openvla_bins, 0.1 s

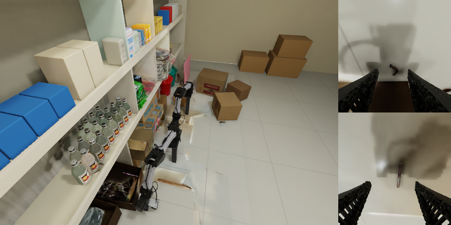R 72 218 1833, -2 79 61, 22 -59 77, 93. L -189 717 1245, -18 74 65, -16 62 -76, 62. Camera 1370, 0 -77 -64

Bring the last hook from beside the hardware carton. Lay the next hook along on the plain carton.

129 129 129 128 128 128 255 128 129 129 127 128 128 172
